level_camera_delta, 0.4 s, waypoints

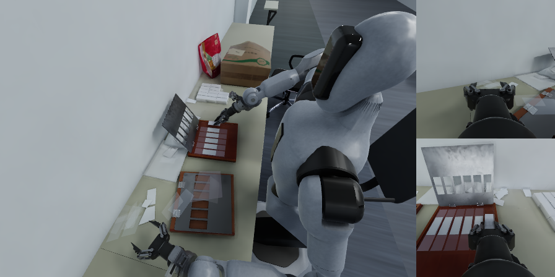R 48 835 923, -66 74 11, 17 1 99, 34. L -252 776 242, -82 25 52, 53 -2 85, 90. Camera 876, 0 73 68, 100 0 0

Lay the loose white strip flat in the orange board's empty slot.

R500512501501497500489
